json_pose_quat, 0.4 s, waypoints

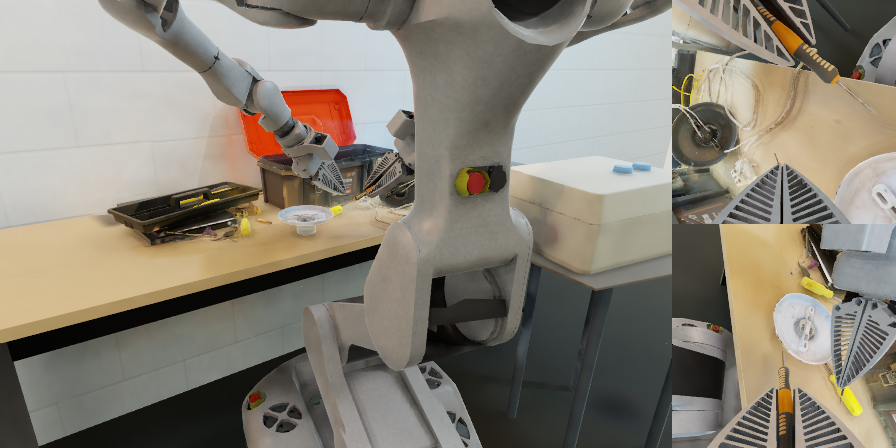R 434 -77 125, 41 52 -75, 89 -3 46, 14. L 542 -41 98, 20 -65 -73, -41 63 -67, 0. Camera -496 372 406, 88 -34 -34, -36 -93 0
{"right": {"position": [0.434, -0.077, 0.125], "rotation": [0.021, -0.626, -0.696, -0.352], "gripper": 0.014}, "left": {"position": [0.542, -0.041, 0.098], "rotation": [0.019, -0.233, 0.902, -0.364], "gripper": 0.000}}

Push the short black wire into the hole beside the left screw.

{"right": {"gripper": 0.000}, "left": {"position": [0.531, -0.012, 0.109], "rotation": [0.132, -0.038, 0.924, -0.358]}}
